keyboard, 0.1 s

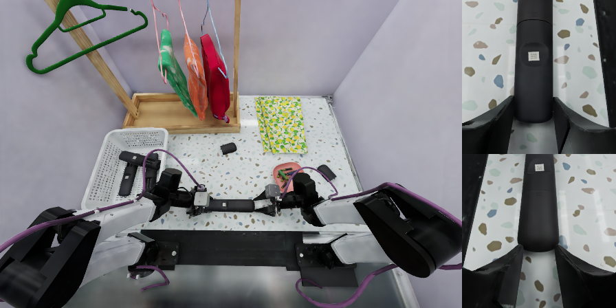R 104 679 138, -95 31 0, 0 1 100, 36. L -80 682 139, 88 47 -1, -1 -1 -100, 47. Camera 703, 0 88 47, 100 0 0

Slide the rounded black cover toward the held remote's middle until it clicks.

R> d7 r5 s1 L> d1 r7 w1 k1 l1 x47
